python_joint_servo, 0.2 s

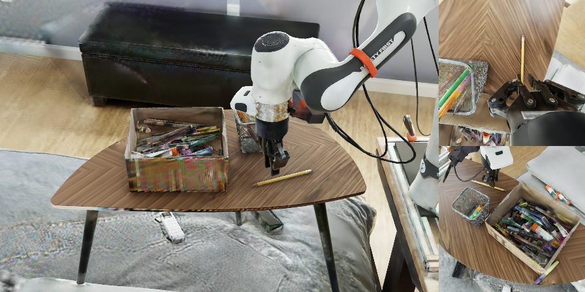R joints -10 -6 24 -131 1 123 -6, 468 121 48, -7 -3 -100, -36 93 -1, 27. Camera 600 1157 960, 0 -77 -63, -100 0 1
arm.servo_j([-0.170, -0.100, 0.424, -2.292, 0.022, 2.155, -0.105])
arm.gripper.move(0.027)

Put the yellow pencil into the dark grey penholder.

arm.servo_j([-0.170, -0.033, 0.431, -2.249, -0.014, 2.117, -0.083])
